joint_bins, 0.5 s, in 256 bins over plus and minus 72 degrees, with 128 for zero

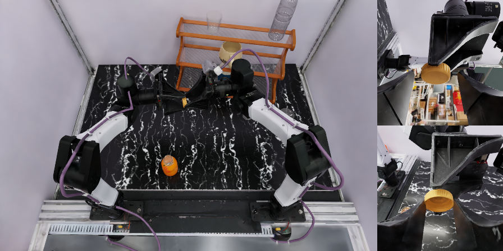R joints 26 98 76 20 -72 -1, 311 32 318, -16 99 -1, 99 16 -2, 39. L joints -14 90 58 30 67 -90, 314 52 311, 16 -99 -2, 3 -1 100, 64. Camera -168 9 967, 50 2 -86, 1 -100 -2

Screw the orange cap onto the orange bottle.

128 128 128 128 128 128 42 128 128 128 128 128 128 177
